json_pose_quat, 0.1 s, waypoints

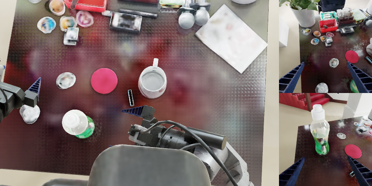R 216 57 162, 22 88 -41, 97 -24 0, 103. L 336 327 248, 77 -20 -61, -25 -97 1, 103. Camera 134 -10 1159, 19 1 -98, 8 -100 0
{"right": {"position": [0.216, 0.057, 0.162], "rotation": [0.334, -0.661, -0.518, -0.428], "gripper": 0.103}, "left": {"position": [0.336, 0.327, 0.248], "rotation": [0.058, 0.890, -0.109, 0.438], "gripper": 0.103}}

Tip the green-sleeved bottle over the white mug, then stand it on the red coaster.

{"right": {"position": [0.203, 0.096, 0.148], "rotation": [0.342, -0.656, -0.521, -0.426]}}
